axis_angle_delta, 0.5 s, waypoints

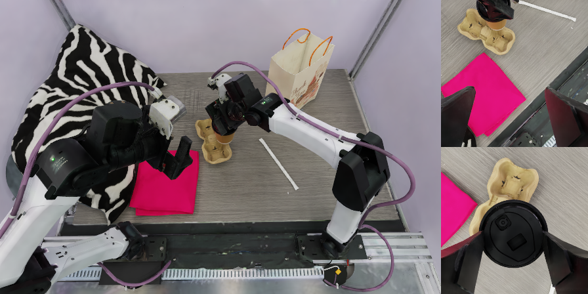R 374 14 188, 55 47 -69, 65 -76 0, 72. L 185 131 339, 58 -57 -59, -69 -72 1, 87. Camera -110 15 856, 50 2 -87, -1 -100 -3

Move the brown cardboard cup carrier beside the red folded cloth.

right position: 6.2 5.6 -0.8; rotation: -0.56 0.52 0.64 0.6; gripper: 6.8
left position: -0.4 0.0 0.4; rotation: -0.43 -0.20 -0.88 1.6; gripper: 8.7
